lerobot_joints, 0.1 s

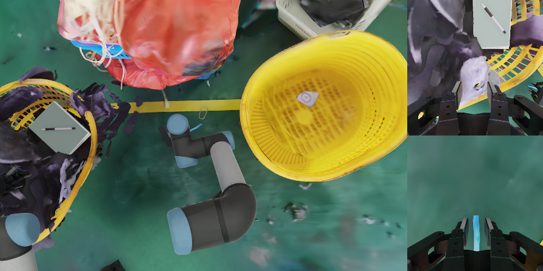R joints -199 -85 141 -145 -90 -104, 378 -295 26, -1 1 -100, 100 -9 -1, 24. L joints -203 -95 83 -85 -99 -39, 474 202 455, 5 -20 -98, 25 -95 20, 35. Camera 194 -284 1460, 9 -6 -99, -54 -84 0
{"right_j1.pos": -199.1, "right_j2.pos": -85.2, "right_j3.pos": 140.7, "right_j4.pos": -144.9, "right_j5.pos": -89.8, "right_j6.pos": -104.1, "right_grip.pos": 28, "left_j1.pos": -203.3, "left_j2.pos": -94.9, "left_j3.pos": 82.5, "left_j4.pos": -84.8, "left_j5.pos": -99.2, "left_j6.pos": -38.7, "left_grip.pos": 42}

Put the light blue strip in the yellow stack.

{"right_j1.pos": -199.9, "right_j2.pos": -85.5, "right_j3.pos": 140.9, "right_j4.pos": -144.9, "right_j5.pos": -89.8, "right_j6.pos": -104.8, "right_grip.pos": 28, "left_j1.pos": -203.3, "left_j2.pos": -94.9, "left_j3.pos": 82.5, "left_j4.pos": -84.8, "left_j5.pos": -99.2, "left_j6.pos": -38.7, "left_grip.pos": 41}
